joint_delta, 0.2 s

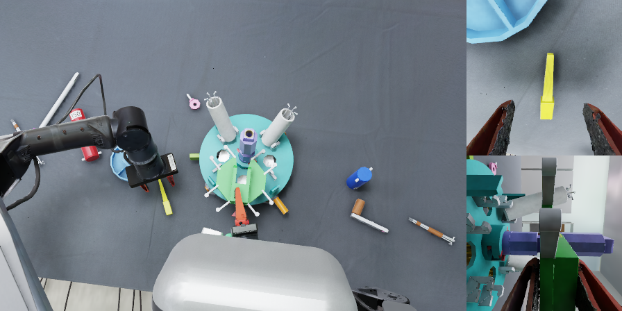R joints -29 167 -54 -158 -84 -21, 310 24 146, 97 25 -1, 1 0 100, 22. L joints -20 137 -69 4 81 -92, 332 214 48, -27 -12 -96, 42 -91 -1, 51. Camera 159 23 1027, 26 3 -96, 10 -99 0

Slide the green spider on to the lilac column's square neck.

R505498497504500504487 L500500500500500500501
